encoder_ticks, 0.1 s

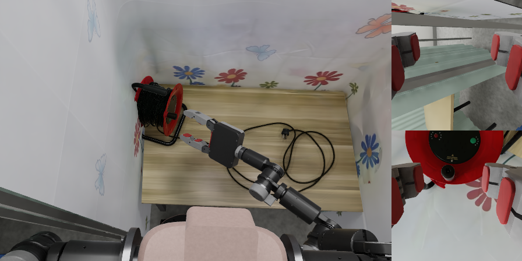R joints -86 102 -142 71 1 -18 -55, 521 87 274, 52 75 -41, -73 14 -67, 89. L joints -22 -76 125 -33 147 96 -86, -4 406 151, 82 -6 -57, -57 0 -82, 106. Camera 33 43 1531, 35 0 -94, 4 -100 1
1069,3205,435,2860,2061,1848,1427,89,1795,1179,3466,1678,3724,3137,1069,106

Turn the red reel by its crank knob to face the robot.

1075,3215,438,2839,2058,1859,1424,89,1803,1183,3470,1654,3721,3126,1089,106
